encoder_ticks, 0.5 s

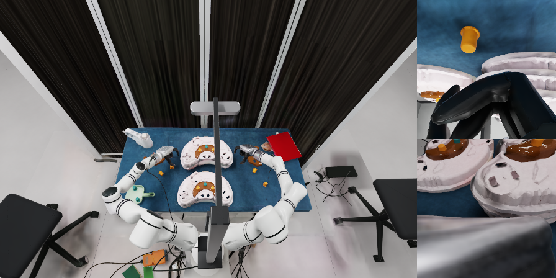R joints 38 -100 71 -40 -50 -32 -54, 512 -186 66, -28 64 -72, 93 37 -3, 74, tips -19 82 133, -29 142 144, -35 81 101, -52 80 94, -58 82 63. L joints -31 -89 -54 -63 44 -12 44, 485 212 73, -19 -65 -74, 97 -24 -4, 71, tips 12 79 137, 23 137 149, 29 81 93, 42 77 76, 60 72 74. Camera -174 23 1278, 56 -1 -83, 1 -100 2
2482,905,2858,1591,1481,1687,1434,74,-19,82,133,-29,142,144,-35,81,101,-52,80,94,-58,82,63,1698,1040,1435,1332,2543,1912,2553,71,12,79,137,23,137,149,29,81,93,42,77,76,60,72,74

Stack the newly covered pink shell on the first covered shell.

2484,900,2844,1573,1474,1710,1450,80,-19,83,132,-29,141,144,-35,81,101,-52,80,94,-58,82,63,1689,1028,1443,1336,2544,1926,2549,80,12,79,137,24,137,149,29,81,92,42,77,76,60,72,74
